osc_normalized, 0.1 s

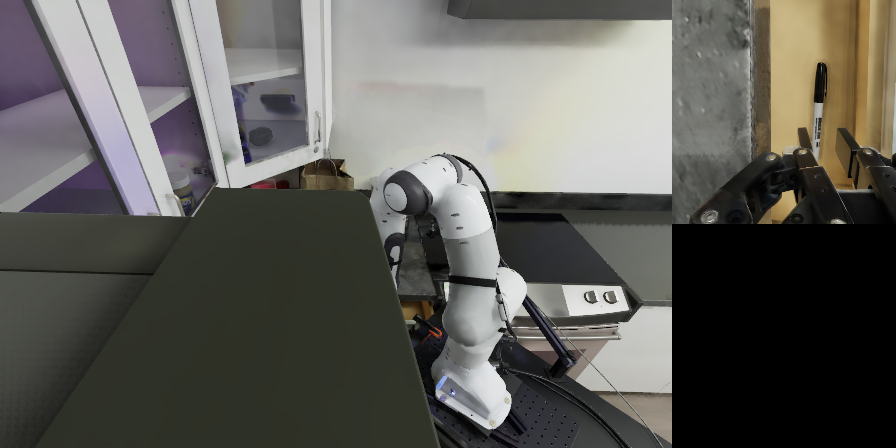R 410 -41 -42, 0 -33 -94, -69 69 -24, 27. Camera -127 609 989, 59 -55 -59, -68 -73 0

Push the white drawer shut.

[-0.001, 0.003, 0.009, 0.000, 0.000, 0.000, 0.40]
